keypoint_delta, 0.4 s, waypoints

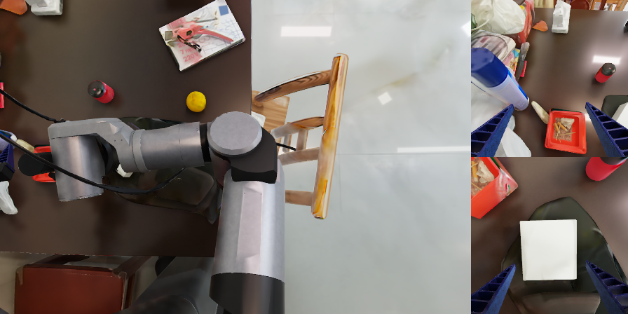R -318 741 78, -24 96 16, 58 1 81, 102. L -559 618 70, -14 59 80, 99 1 16, 103. Camera 816, -3 100 9, 100 3 0

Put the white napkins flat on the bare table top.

R490551507503501504498501496
